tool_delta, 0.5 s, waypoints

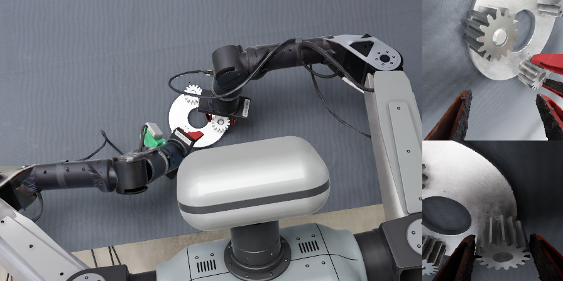R 22 1272 259, -5 97 -25, 98 0 -19, 42. L -38 1252 198, 48 79 38, 44 -59 68, 55. Camera 1314, 0 99 17, 100 0 0

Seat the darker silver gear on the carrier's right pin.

R501500507500500500458 L500500500
